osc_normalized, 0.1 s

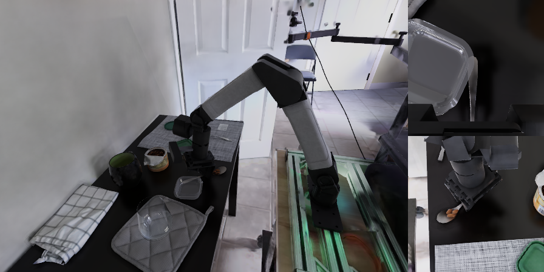R 373 -46 13, 14 11 -98, 59 -81 0, 31. Camera 189 495 544, 28 -79 -54, -95 -30 -5

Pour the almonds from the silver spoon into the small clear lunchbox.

[0.000, 0.000, 0.000, 0.000, 0.000, 0.000, 0.17]
